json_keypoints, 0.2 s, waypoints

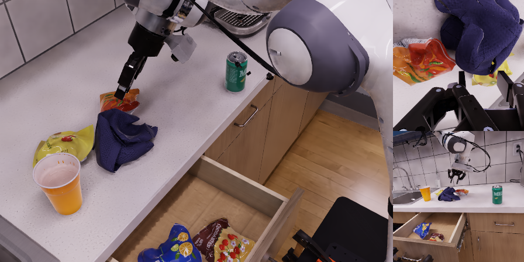R 693 -75 319, 21 49 -85, -48 81 34, 44. Camera 93 427 949, 43 -56 -71, -79 -61 0
{"arm": {"points": [667.6, -132.9, 420.5, 708.5, -100.5, 307.8, 677.4, -48.7, 329.6]}}

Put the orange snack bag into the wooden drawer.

{"arm": {"points": [710.3, -134.4, 413.3, 753.9, -102.6, 301.4, 719.2, -52.4, 320.5]}}
